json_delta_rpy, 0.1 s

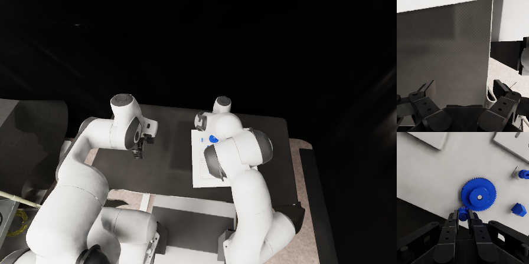R 624 -85 56, 10 3 -99, -58 81 -3, 14. L 327 250 316, -2 -1 -100, -100 0 2, 85. Camera -81 -23 1156, 53 4 -85, 10 -100 2

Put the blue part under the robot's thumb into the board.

{"right": {"grip": 0.00}}
